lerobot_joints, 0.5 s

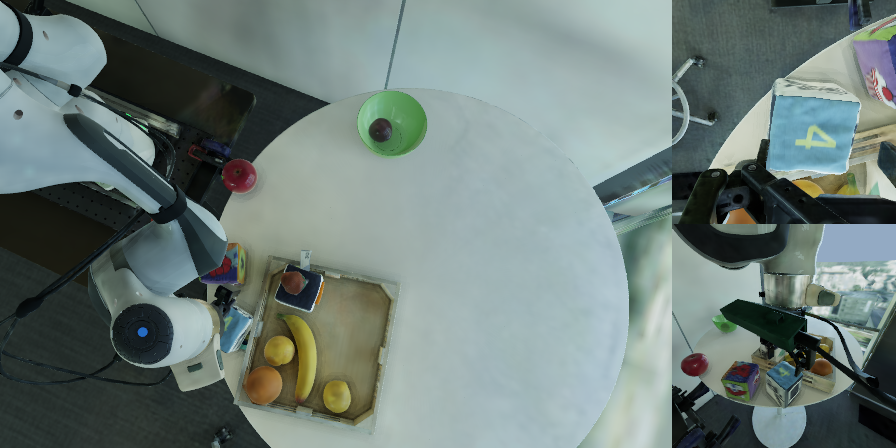R joints -22 2 -10 -139 3 140 -29, 413 -247 109, -1 3 -100, 8 100 3, 88. Camera 610 -154 977, -8 19 -98, 92 40 0
{"j1.pos": -21.7, "j2.pos": 1.8, "j3.pos": -9.6, "j4.pos": -139.2, "j5.pos": 2.8, "j6.pos": 139.9, "j7.pos": -29.0, "grip.pos": 100}

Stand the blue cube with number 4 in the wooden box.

{"j1.pos": -21.6, "j2.pos": 2.5, "j3.pos": -9.8, "j4.pos": -139.6, "j5.pos": 1.1, "j6.pos": 141.7, "j7.pos": -26.2, "grip.pos": 100}
